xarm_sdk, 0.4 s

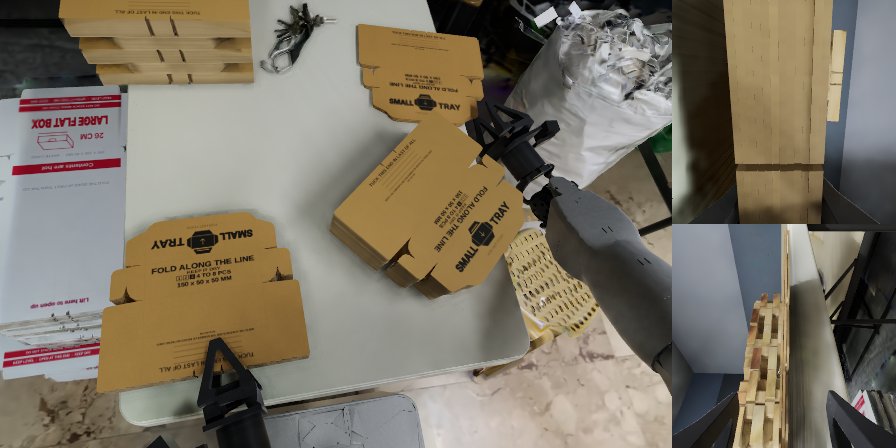R 689 -331 4, 92 39 0, 0 -1 -100, 53. L 315 174 43, 97 22 -14, 13 3 99, 32. Camera 276 105 598, 33 -18 -93, -14 -98 14
right.set_servo_cartesian([688.8, -331.1, 4.4, -90.1, -0.4, -67.2])
right.set_gripper_position(502)
left.set_servo_cartesian([314.6, 174.1, 43.3, 97.9, 0.0, 102.7])
left.set_gripper_position(305)

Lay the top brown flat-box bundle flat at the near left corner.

right.set_servo_cartesian([701.7, -328.6, 3.7, -90.6, -0.2, -67.3])
right.set_gripper_position(307)
left.set_servo_cartesian([318.2, 177.0, 48.8, 103.4, -0.5, 102.8])
left.set_gripper_position(595)
